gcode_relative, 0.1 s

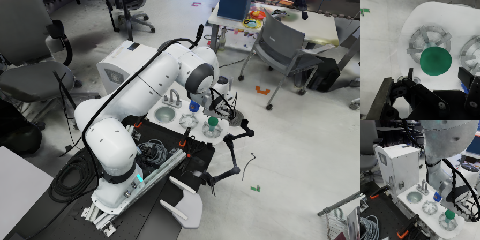R 621 -171 138, 11 2 -99, -21 98 0, 84. Camera -208 -369 1154, 55 29 -78, 47 -88 0

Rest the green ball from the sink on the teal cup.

G91 G1 X-5.2 Y2.0 Z15.7 A0.0 B0.0 C0.0 S84.3
